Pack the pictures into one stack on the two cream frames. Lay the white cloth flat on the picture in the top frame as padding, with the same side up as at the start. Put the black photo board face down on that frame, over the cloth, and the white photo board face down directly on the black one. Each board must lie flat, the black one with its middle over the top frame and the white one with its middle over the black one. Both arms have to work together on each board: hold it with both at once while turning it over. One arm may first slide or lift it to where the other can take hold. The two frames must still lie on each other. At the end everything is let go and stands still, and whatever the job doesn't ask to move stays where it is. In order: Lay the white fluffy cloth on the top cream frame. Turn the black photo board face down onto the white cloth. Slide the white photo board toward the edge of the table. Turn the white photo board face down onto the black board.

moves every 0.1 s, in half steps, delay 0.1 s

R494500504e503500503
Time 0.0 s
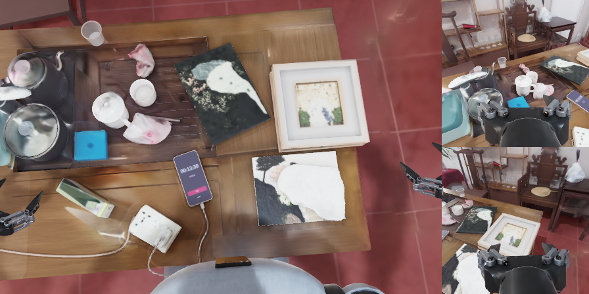C578 R612714295459557571586499550090e624684156 L394711275525557578595501469090e409683135

R479498513501494503500e511500514
R455498524501486503500e527500529
R435496535503480503500e537500545
R413496543502474505500e546500559
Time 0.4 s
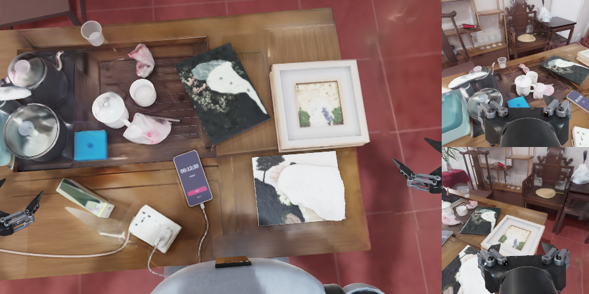C578 R605713299453556568582500557090e628684162 L394711275525557578595501469090e409683135

R391496544501470507500e552496575
R379494543502466505500e555490588
R365496535500462504500e556482601
R354496525499458502500e557472614
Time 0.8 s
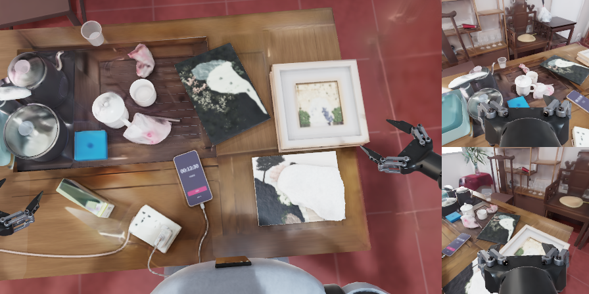C578 R581712308436553556567502574090e638682179 L394711275525557578595501469090e409683135

R348502512496456500500e552462625
R350508498493456497500e542450632
R358516486492456492500e532436636
R371524472492458488500e519422635
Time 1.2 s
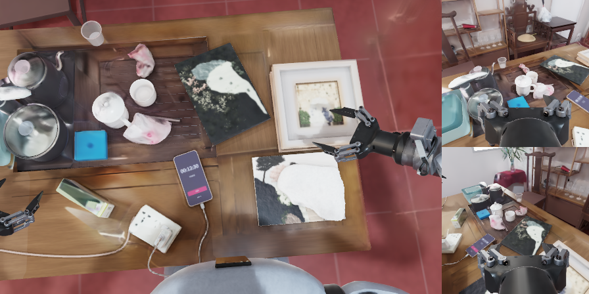C578 R551714309424556531541505591090e647671204 L394711275525557578595501469090e409683135

R387534459489460484500e505408633
R406542450487462479500e489398629
R428550449487466475500e474388624
R460556452489472469500e459376609
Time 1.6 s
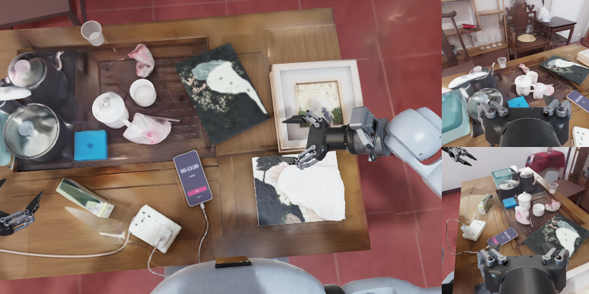C578 R532721300427568506516509598090e645652230 L394711275525557578595501469090e409683135

R483562453488476467500e443374595
R508562458490482463500e430372581
R532558468494488460500e419374565
R552552477494490458500e411378548
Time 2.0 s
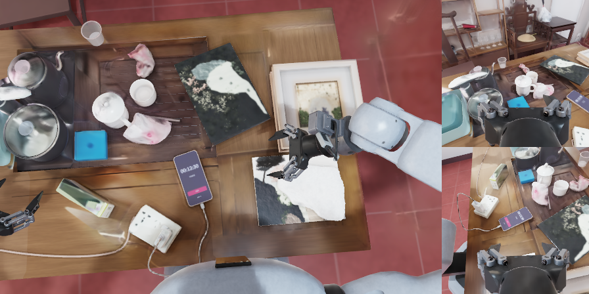C578 R532733292447584493506513599090e632627247 L394711275525557578595501469090e409683135

R568544488496494459500e404386534
R581532500500500461500e402394520
R587522510503504462500e403404508
R590510513504504465500e404418499
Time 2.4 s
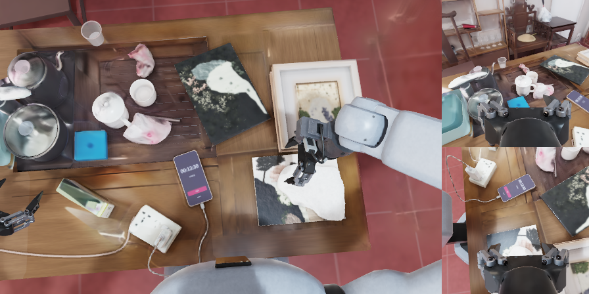C578 R547740291472596491508511599090e613605253 L394711275525557578595501469090e409683135

R588502514506504467500e409430493
R582494518507506470500e417442490
R570490515507506475500e429454488
R557488514506506481500e444466488
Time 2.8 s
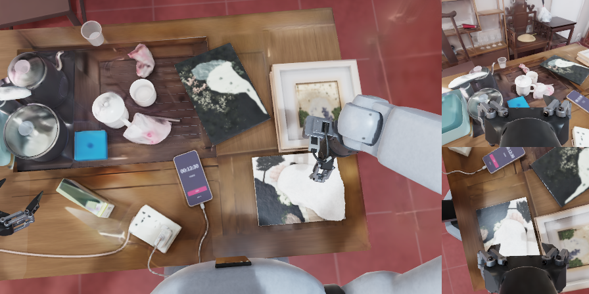C578 R563739295493600496513505599090e597593252 L394711275525557578595501469090e409683135

R542490510504504486500e458476490
R526492505501504492500e476486494
R510496502e490494498
R504498502
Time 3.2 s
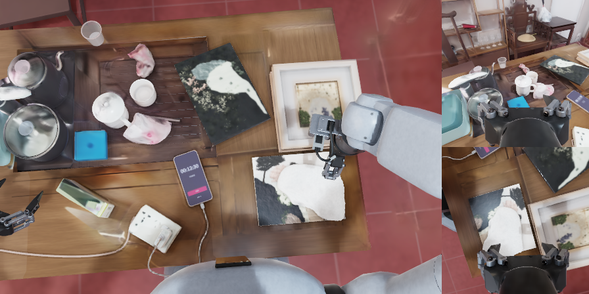C578 R569738296499600498516503599090e591589251 L394711275525557578595501469090e409683135

hold
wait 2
R502514505e495506515
R502554510e487524553
R504606511e479552598
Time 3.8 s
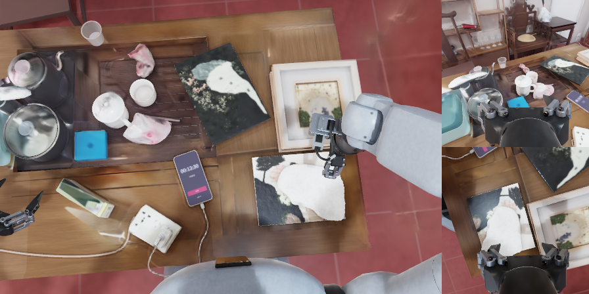C578 R569742298499600499516501599090e589593257 L394711275525557578595501469090e409683135

R506640501e472578623
R507648490e473594621
R506632481e476592599
R506588481e483566563
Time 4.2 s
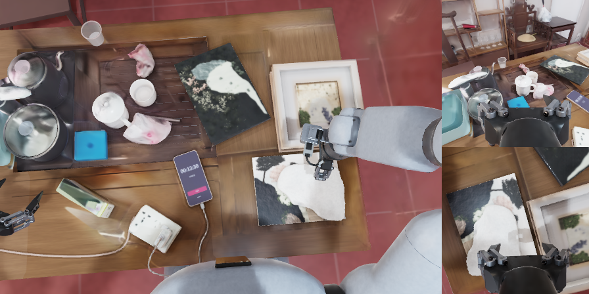C578 R570771297499600498516502599090e585606276 L394711275525557578595501469090e409683135

R503538488e493528525
R501508498
hold
hold
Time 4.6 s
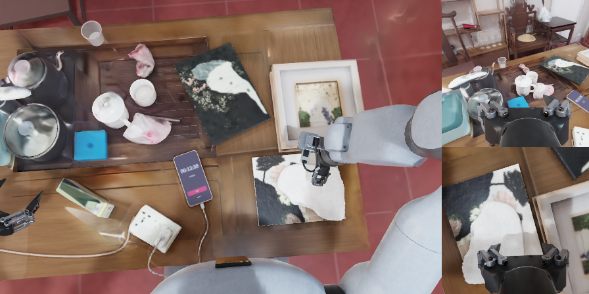C578 R570774296499600498516503599090e583611281 L394711275525557578595501469090e409683135

hold
R499504502500500500460
R499508502500500500460
R498510499500500500468
R498510499500500500487e516512503
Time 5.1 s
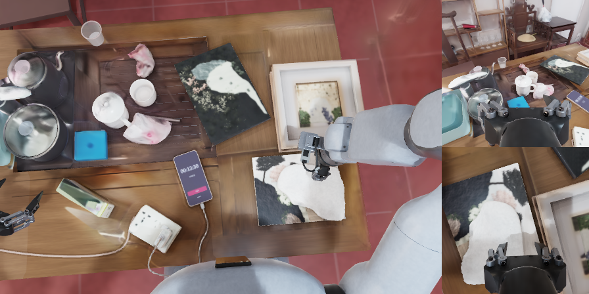C578 R571775296500600498516502599052e584612281 L394711275525557578595501469090e409683135

R498510499e521512503
R496510500
R496510500
R497510501
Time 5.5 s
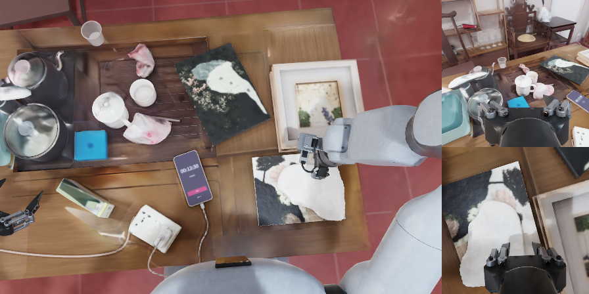C578 R571777296500600498516502599049e586614282 L394711275525557578595501469090e409683135

R500508500
R498510499
R498510499
R498510499
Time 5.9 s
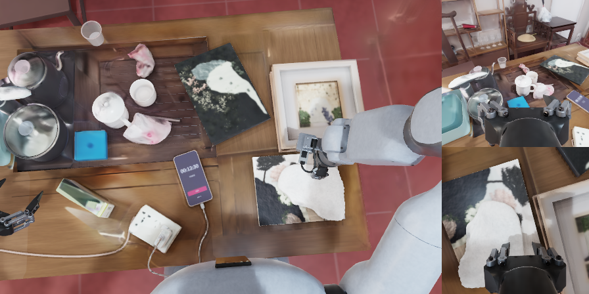C578 R571779296500600498516502599049e586615283 L394711275525557578595501469090e409683135

R500500500
R500500500
hold
hold
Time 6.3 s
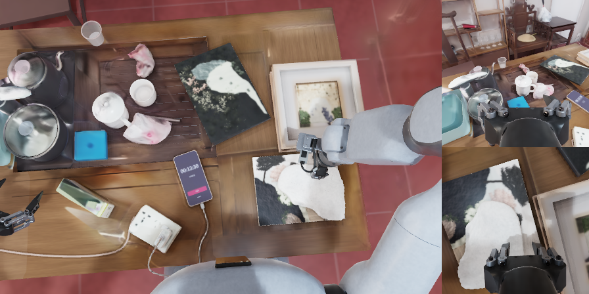C578 R571779296500600498516502599049e586616283 L394711275525557578595501469090e409683135

hold
R500502500500500500460
R500504500500500500460
R500504500500500500462
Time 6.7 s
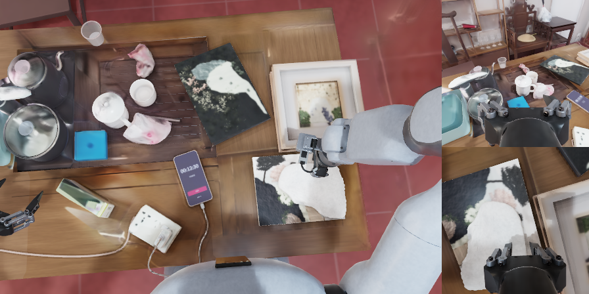C578 R571779296500600498516502599024e586616283 L394711275525557578595501469090e409683135

R500502500500500500477
R500500500500500500478
R498500499500500500478
hold
hold
R500502500
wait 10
R500470500
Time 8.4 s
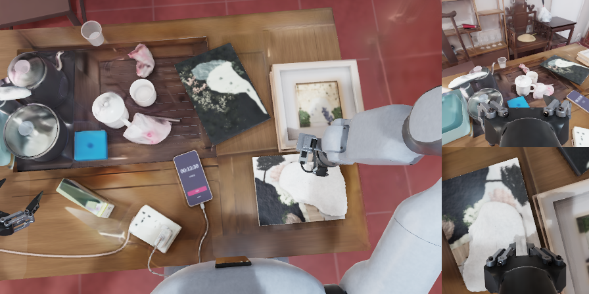C578 R571779296500600498516502599023e586615282 L394711275525557578595501469090e409683135

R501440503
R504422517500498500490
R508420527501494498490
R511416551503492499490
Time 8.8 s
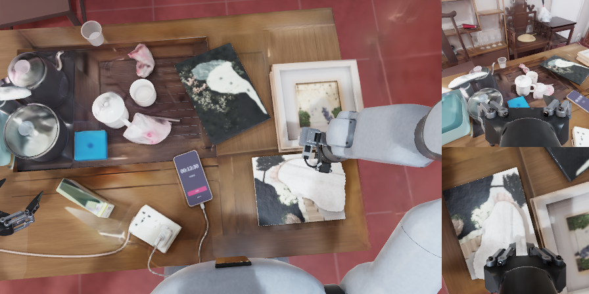C578 R571766298499600496515504599022e586607275 L394711275525557578595501469090e409683135

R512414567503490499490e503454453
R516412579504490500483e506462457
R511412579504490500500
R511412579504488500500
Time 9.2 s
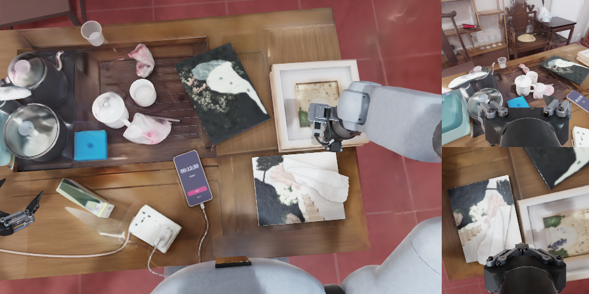C578 R573749311499600496507504600000e586599268 L394711275525557578595501469090e409683135

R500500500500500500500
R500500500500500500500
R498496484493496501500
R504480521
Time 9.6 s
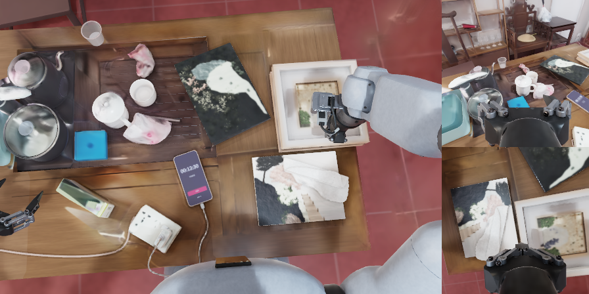C578 R573745314499600496505504600000e586597266 L394711275525557578595501469090e409683135

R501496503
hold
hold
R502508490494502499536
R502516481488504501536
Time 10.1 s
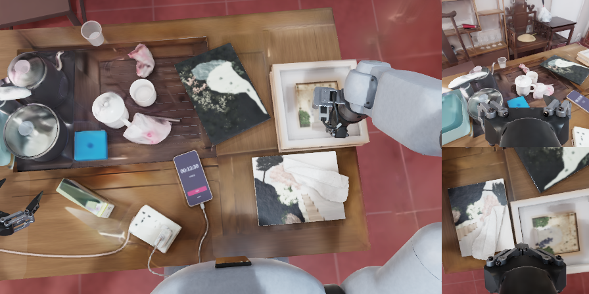C578 R573746313499600495505505600007e585598267 L394711275525557578595501469090e409683135

R500522480487506501529
R499522482488508501510
R500522480488508501500e515524520
R501514487490504502500e517518512
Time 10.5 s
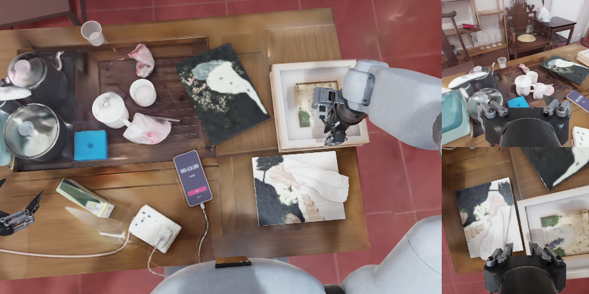C578 R573750309497599486509514599035e586601270 L394711275525557578595501469090e409683135

R499514488490504502500
R499518487488506501500
R500522480488506503500
R500522480488506503500
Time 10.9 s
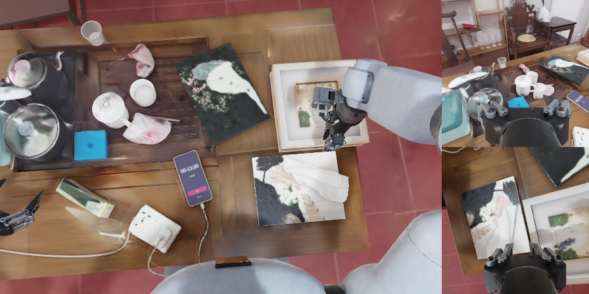C578 R573753306495597478512522597035e587605274 L394711275525557578595501469090e409683135

R498522479486508503500
R500516489491506500500
R500516489493504501500
R498516484490506502500
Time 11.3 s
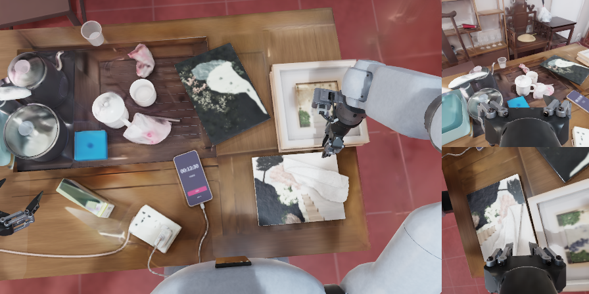C578 R573757302493596471515530594035e587609277 L394711275525557578595501469090e409683135

R498520479488506503500
R500518485488506501500
R499516487490506502500
R500514489491504500500
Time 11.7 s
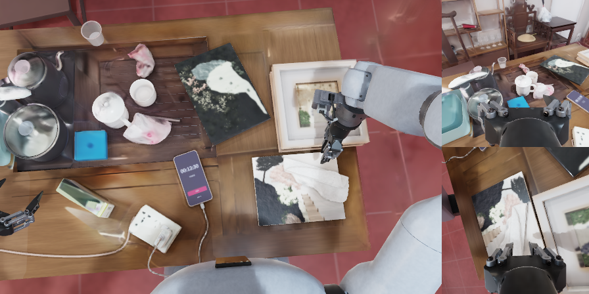C578 R573760298491593464518538591035e588613280 L394711275525557578595501469090e409683135

R500512491493504501500
R499512493495504502500
R499510493495504502500
R498510490493504501500
